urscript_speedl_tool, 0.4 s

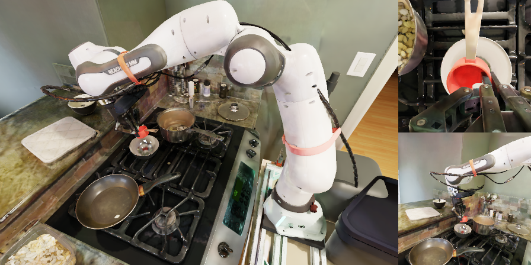R -245 515 585, 33 94 -4, -38 9 -92, 6. Camera 699, 0 66 76, 100 0 0

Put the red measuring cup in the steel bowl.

speedl(in_tool([-0.044, 0.016, 0.131, 0.00, 0.00, 0.00]), a=5)
rq_move(255)
